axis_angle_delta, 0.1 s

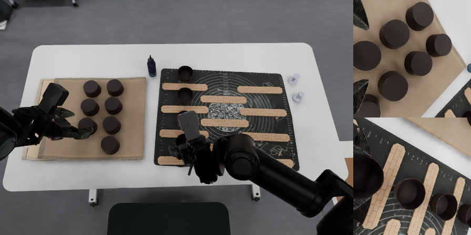R 393 -50 37, 48 16 -86, 32 -95 1, 61. L 458 296 62, 39 -30 -87, -62 -79 0, 79. Camera 152 -1 854, 38 -3 -93, -2 -100 2

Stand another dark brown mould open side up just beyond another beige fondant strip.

right position: -0.3 0.0 -0.5; rotation: -0.04 0.74 0.67 0.6; gripper: 5.1
left position: -0.2 0.0 -0.5; rotation: -0.29 0.95 -0.11 0.5; gripper: 8.0
